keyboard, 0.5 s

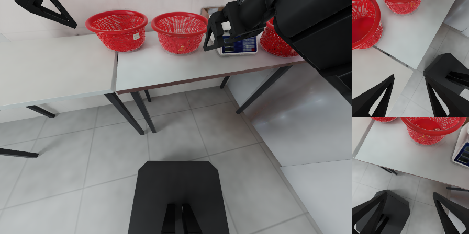R 136 149 349, -28 81 51, 87 0 48, 99. L -304 105 374, 36 86 35, 70 0 -72, 66. Base. Camera 348, 1 87 49, 100 -1 0

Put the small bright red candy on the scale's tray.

R> x1 L> x1 B 24 -9 1.0
